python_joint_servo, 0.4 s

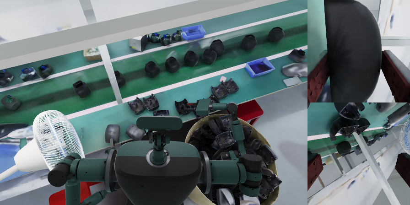R joints 148 -79 76 83 77 -80 -26, 448 -206 189, 16 91 -39, -80 35 49, 70. L joints -60 -88 130 -96 142 68 143, 236 299 77, 98 21 0, 0 0 100, 44. Camera -103 18 1305, 46 0 -89, 2 -100 0
right.servo_j([2.577, -1.384, 1.329, 1.453, 1.349, -1.399, -0.446])
right.gripper.move(0.070)
left.servo_j([-1.054, -1.531, 2.277, -1.680, 2.479, 1.186, 2.500])
left.gripper.move(0.044)

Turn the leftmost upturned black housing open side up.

left.servo_j([-1.093, -1.470, 2.365, -1.680, 2.388, 1.251, 1.992])
left.gripper.move(0.000)
